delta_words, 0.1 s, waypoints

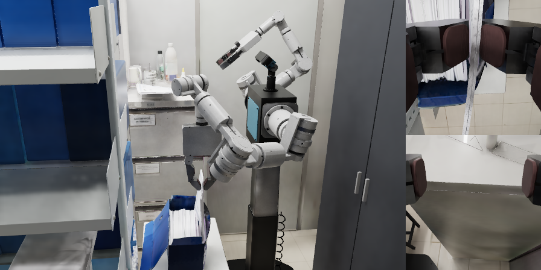R 107 389 2313, -77 63 -9, -12 0 99, 101. L -2 753 1412, 0 100 -1, 100 0 3, 15. Camera 1149, 0 34 94, 100 0 0

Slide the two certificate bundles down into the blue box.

R right 1 near 3 L down 5 tipaway 0 open 1
